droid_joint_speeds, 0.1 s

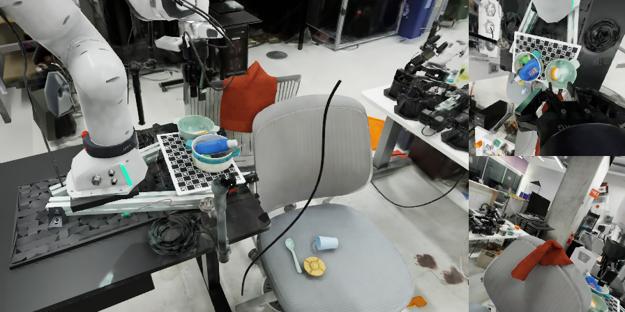R joints 9 -26 23 -164 0 128 14, 267 119 336, -8 -24 -97, -28 94 -21, 45. Camera 46 -797 849, 27 73 -63, 94 -35 0

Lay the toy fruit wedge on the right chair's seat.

[-0.30, 0.56, 0.17, -0.17, -0.29, 0.69, 0.32, 0.49]
